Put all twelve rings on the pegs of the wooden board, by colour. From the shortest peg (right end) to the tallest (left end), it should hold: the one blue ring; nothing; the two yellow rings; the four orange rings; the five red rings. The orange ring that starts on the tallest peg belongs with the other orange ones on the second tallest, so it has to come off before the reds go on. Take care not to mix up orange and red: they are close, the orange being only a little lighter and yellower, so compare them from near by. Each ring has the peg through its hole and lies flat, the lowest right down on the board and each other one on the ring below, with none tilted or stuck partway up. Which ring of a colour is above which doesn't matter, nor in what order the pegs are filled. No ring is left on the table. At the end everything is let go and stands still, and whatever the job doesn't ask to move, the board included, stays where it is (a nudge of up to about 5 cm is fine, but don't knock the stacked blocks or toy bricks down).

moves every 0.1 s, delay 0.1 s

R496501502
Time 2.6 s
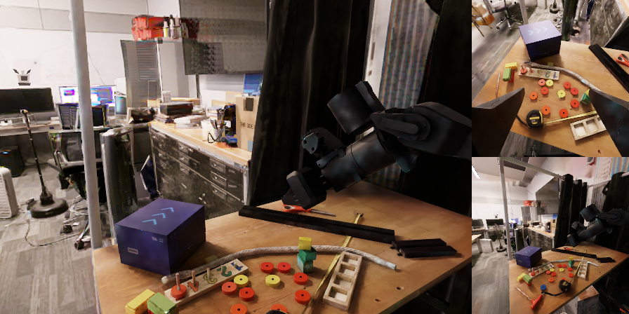C515 R526554382445563555571501570086

R485505507499500499500
R470512515497500498500
R455520520496500498500
R442529522496500497500
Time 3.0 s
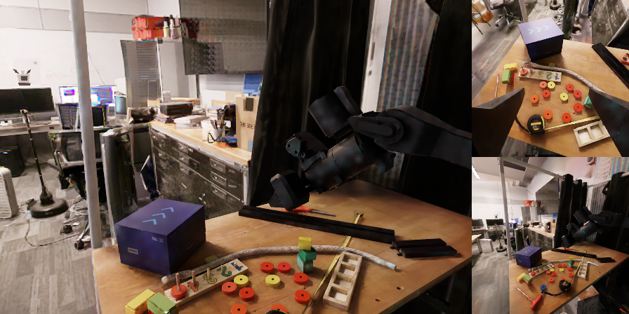C515 R516559387447566553571502570086

R433538520496500497500
R430547517496500496500
R429554511496500496500
R432558504496499496500
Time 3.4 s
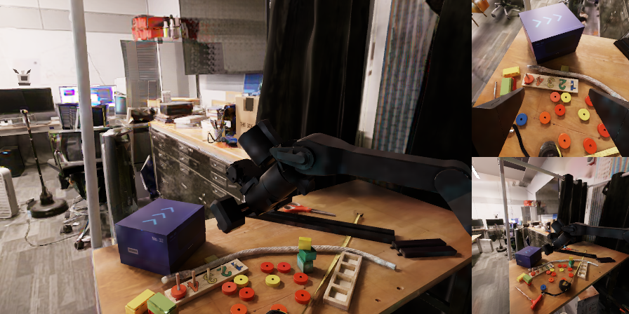C515 R488578393451572549571501570086

R439557499497500497500
R450552496498500497500
R464541495499500497500
R478525496
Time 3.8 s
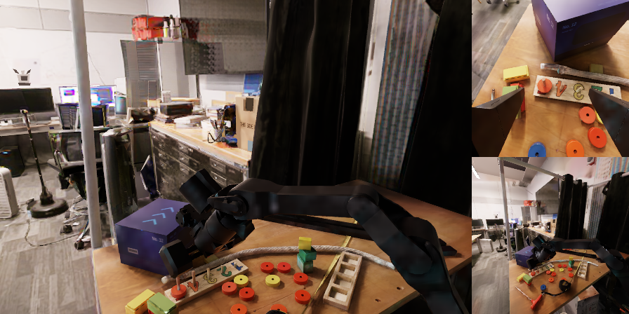C515 R467601391455577546571500570086

R491509498
R497499499
R499498500
hold
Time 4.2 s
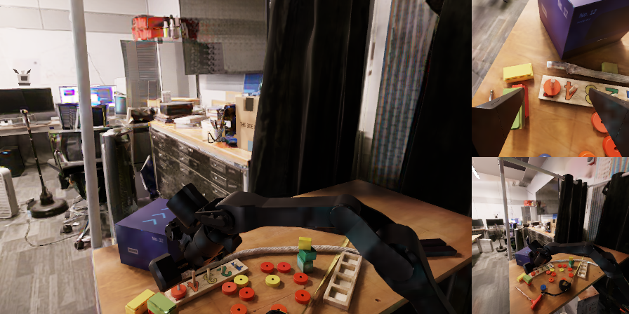C515 R465602391455576546571500570086

hold
hold
R497500501500500501460
R494500504501500502460
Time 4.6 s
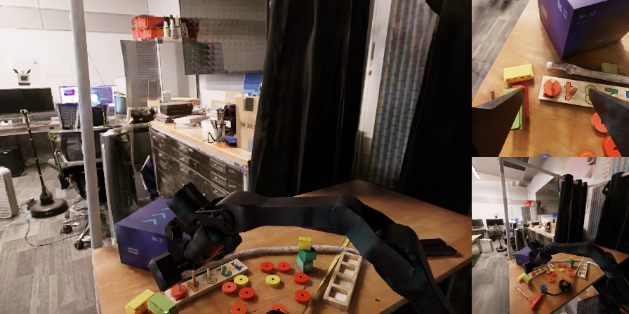C515 R465602391454576546571500570060

R493501506501500501474
R493503505
R493504504500500500509
R494507504
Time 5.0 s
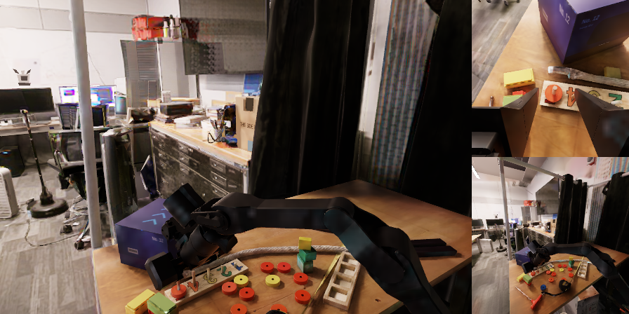C515 R462603393454575547571500570043

R495511504
R496513503
R497509502
R499510501
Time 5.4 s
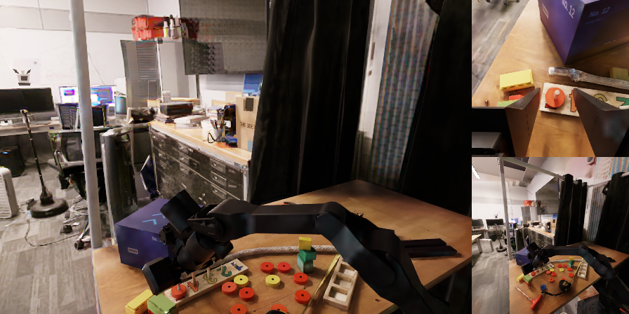C515 R461608394454576547571500570043

R500512500
R500514500
R500513500
R500511500
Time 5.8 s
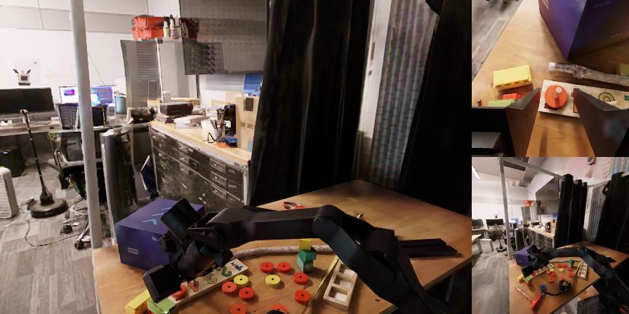C515 R461612394454575547571500570043

R500510500
R500508500
R500506500
R500506500
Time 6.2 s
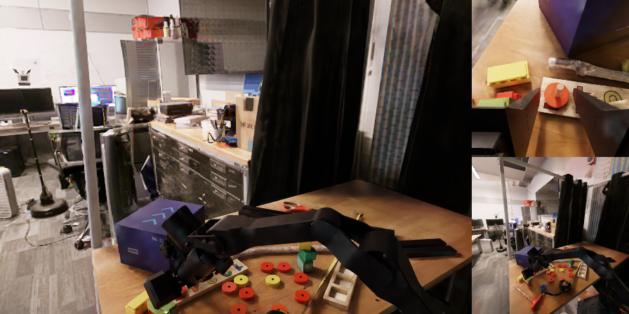C515 R461616394454575547571500570043

R500502500500500500484
R500501500500500500484
R500500500500500500493
R500500500500500500495
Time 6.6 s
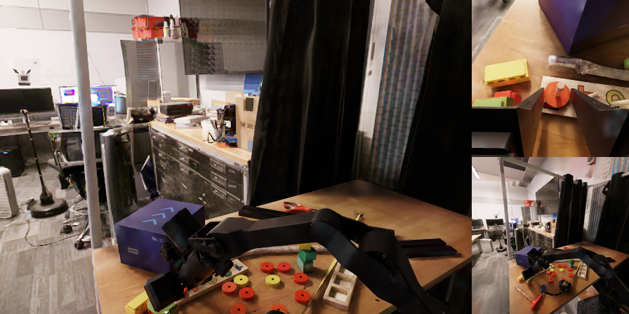C515 R461616394454575547571500570033

R500500500500500500495
R500500500500500500495
R499497500500500500505
R500493500
R500486500
R500483500
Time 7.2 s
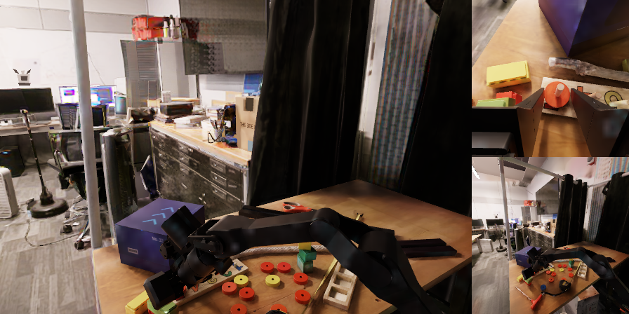C515 R461614394454576547571500570033

R500478500
R500476500
R500479499
R500481500
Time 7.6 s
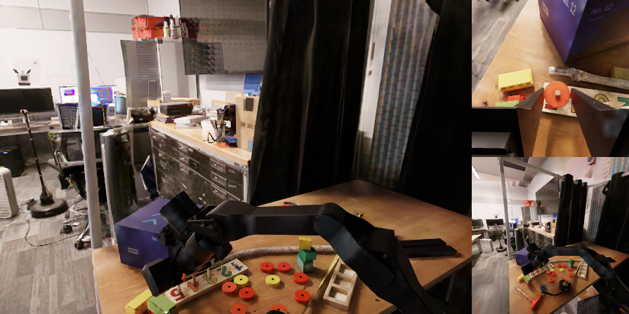C515 R460605394454575547571500570033

R501487500
R501491500
R500496500
hold
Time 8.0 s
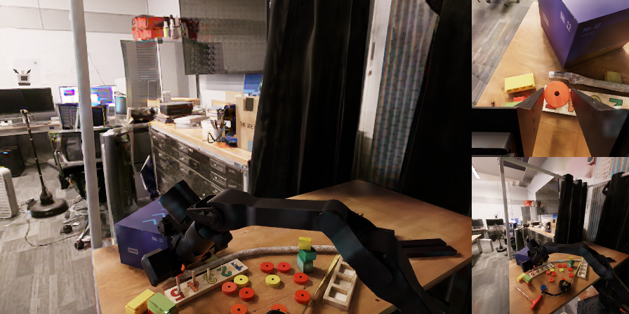C515 R461601394454575547571500570033

hold
hold
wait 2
R508502506
R524505518
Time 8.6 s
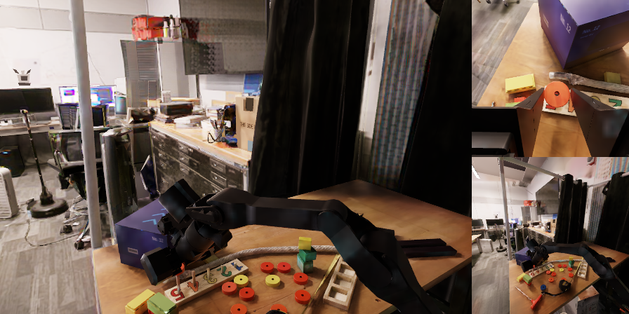C515 R461601394454575547571500570033

R530506521
R517502512
R503499501
R499499499
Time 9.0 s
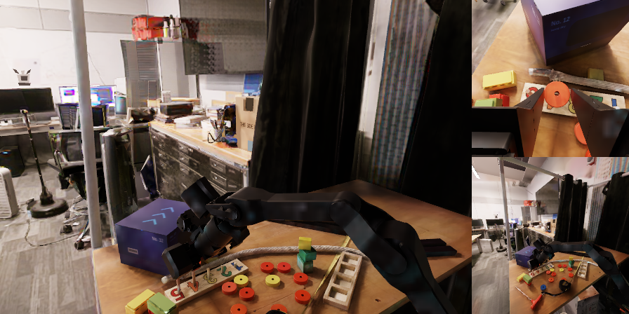C515 R469603400454575547571500570033

hold
hold
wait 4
R500501499
R500503499
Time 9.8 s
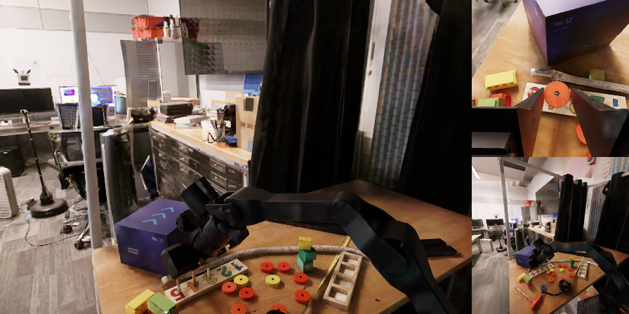C515 R469603400454575547571500570033

R501505500
R500505501
R501504501
R500503500
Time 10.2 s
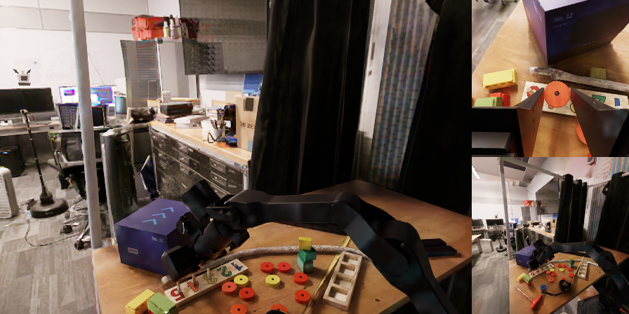C515 R469604400454575547571500570033

R500505500
R500505500
R500505500
R500504500
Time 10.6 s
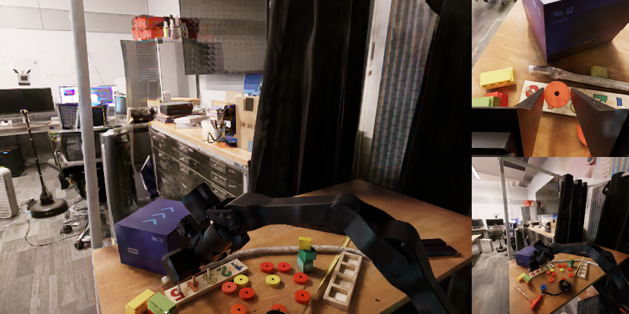C515 R469606400454575547571500570033

R500505500
R500506500
R500505500
R500502500
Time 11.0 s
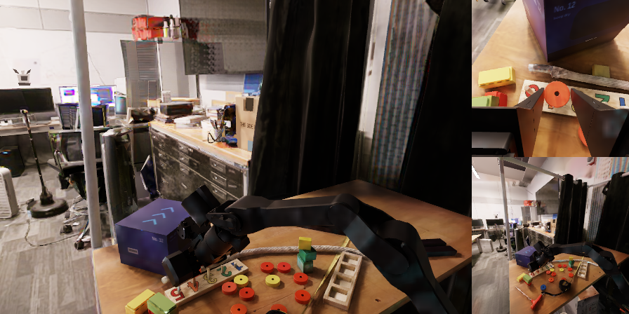C515 R469607400454575547571500570033

hold
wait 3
R500506500
R500512500
R500512500
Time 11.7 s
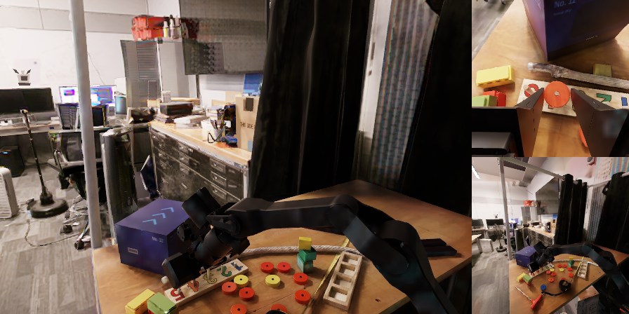C515 R469611400454576547571500570033

R500511500
R500510500
R500511500
R499508500
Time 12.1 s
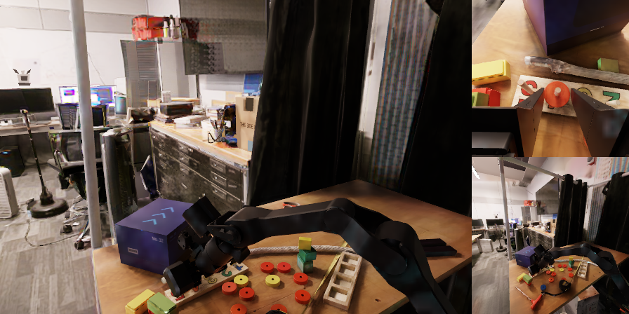C515 R469615400454575547571500570033

R500505500
R500503500
R500502500500500500514
R499500500500500500514
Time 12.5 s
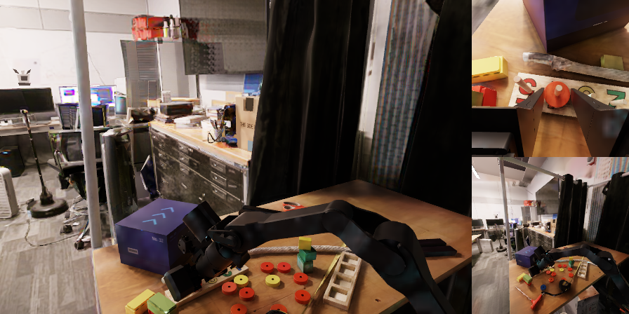C515 R469616400454575547571500570037

R499500500500500500510
R499499500
hold
hold
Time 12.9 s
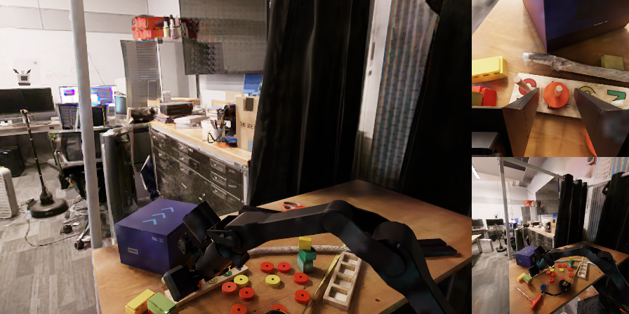C515 R469616400454576547571500570046

hold
R502496499
R504492497
R510488490
R515487484
R510491489
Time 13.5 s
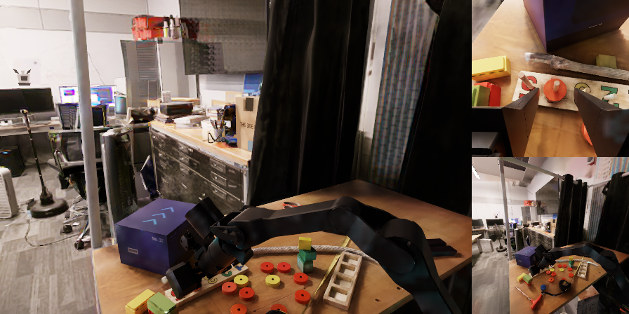C515 R472612397454576547571500570046

R503498497
hold
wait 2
R508500504500502500500
R530500513499509499500
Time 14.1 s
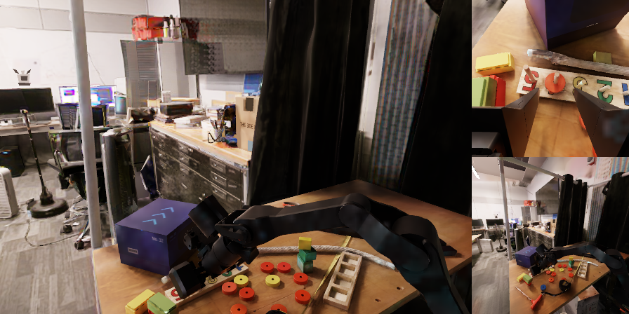C515 R474611396454576547572500570046

R560500525498518499500
R584500529498525499500
R598502525498529499500
R601505515499530499500
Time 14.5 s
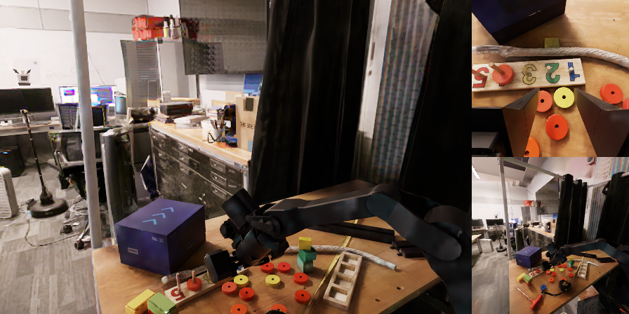C515 R504611407472577557590500544046

R594506506499527500500
R576508499499522500500
R547505498500514500500
R519503498500506500500
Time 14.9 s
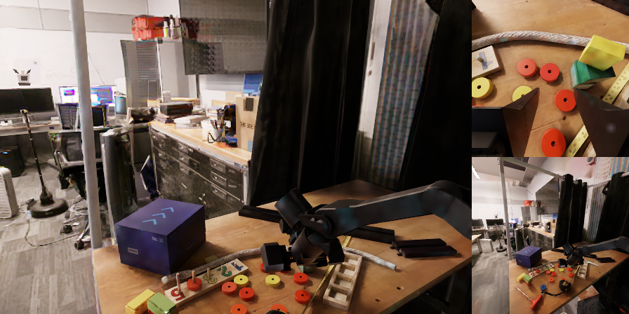C515 R535613409492578562599500514046

R503500499
hold
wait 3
R500503500
R499507499
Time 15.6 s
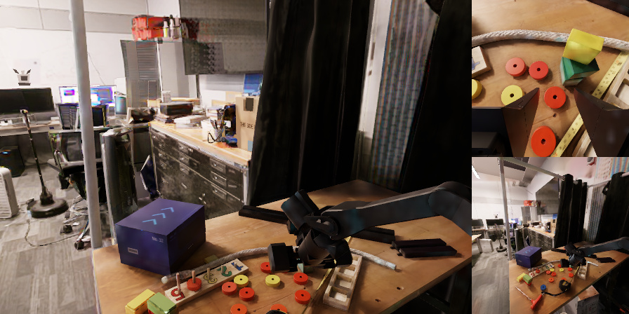C515 R536613409492578562599500513046

R500512500
R500515500
R500510500
R499508499
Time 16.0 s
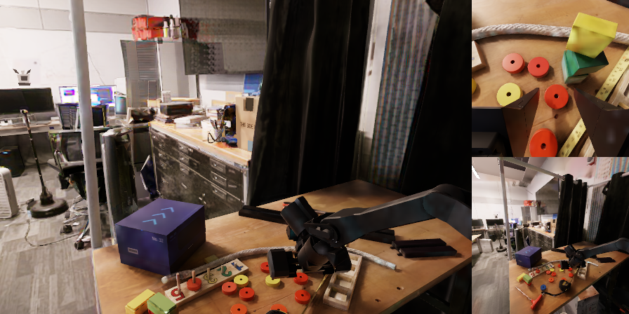C515 R535617409492578562599500513046

R500509500
R500508500
R500506500
R500502500500499500481
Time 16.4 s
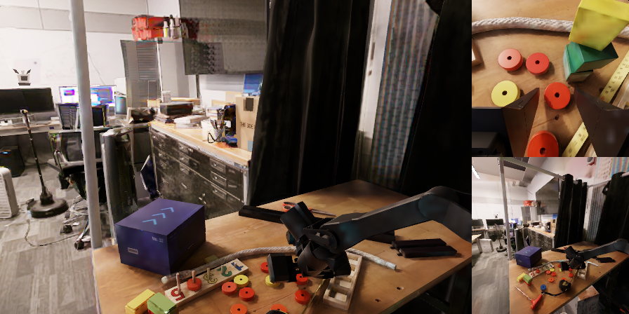C515 R535620409491578562599501513041

R500501499500499500481
R500501499500500500493
R500501499500500500495
R500500500500500500495
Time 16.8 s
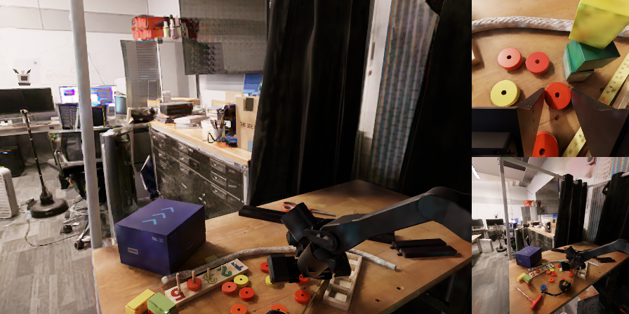C515 R535620409491578562599500513033

R500501500500500499495
R501496500500500500505
R501492500
R488481498
R476473496
R481481497
